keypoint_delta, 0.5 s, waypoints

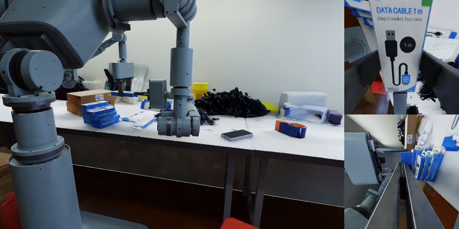R -194 190 1145, -91 2 42, 1 100 -3, 0. L -273 197 1181, -1 100 1, 42 0 91, 62. Camera 382, 0 26 96, 100 0 0

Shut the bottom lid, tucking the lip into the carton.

R510499493499502499499502499 L501500499498500487508500512
